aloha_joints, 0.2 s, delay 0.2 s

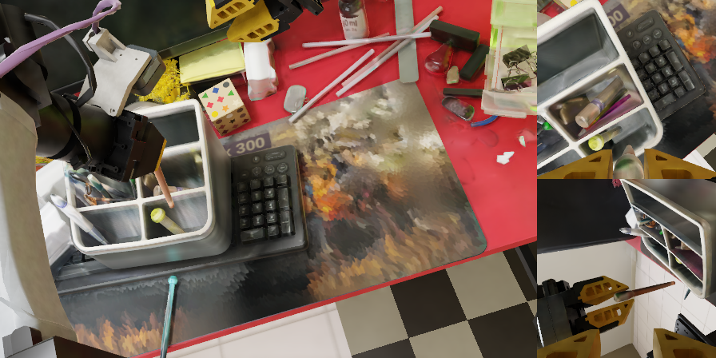R joints 29 117 120 -53 -54 48, 364 105 296, -7 89 -45, -1 -45 -89, 22. L joints 7 80 85 -78 18 44, 285 233 240, 31 -27 -91, -64 -77 1, 12. Camera -110 45 735, 53 11 -84, -21 -94 -26
[0.116, 1.404, 1.489, -1.362, 0.306, 0.764, 0.12, 0.508, 2.044, 2.096, -0.929, -0.950, 0.837, 0.24]

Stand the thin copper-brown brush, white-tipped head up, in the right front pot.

[0.102, 1.389, 1.427, -1.306, 0.304, 0.756, 0.00, 0.508, 2.043, 2.096, -0.929, -0.950, 0.837, 0.24]
